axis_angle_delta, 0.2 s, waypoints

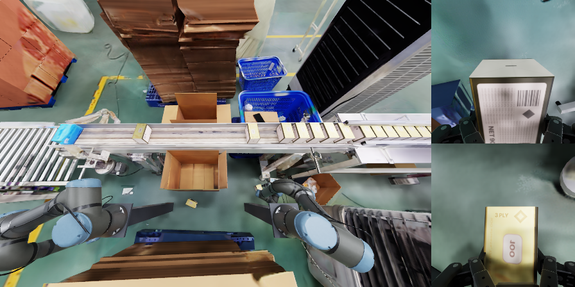R 182 -627 -830, 11 31 -94, 34 -90 -26, 68. L -37 835 -588, 6 -44 -90, 97 -17 15, 78. Camera 118 -94 779, 40 1 -92, 0 -100 -1

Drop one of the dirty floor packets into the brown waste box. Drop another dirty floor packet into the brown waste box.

right position: 0.0 0.0 0.0; rotation: -0.49 -0.86 0.15 0.1; gripper: 2.8
left position: 3.1 -1.9 11.8; rotation: -0.49 -0.35 -0.80 11.1; gripper: 3.8
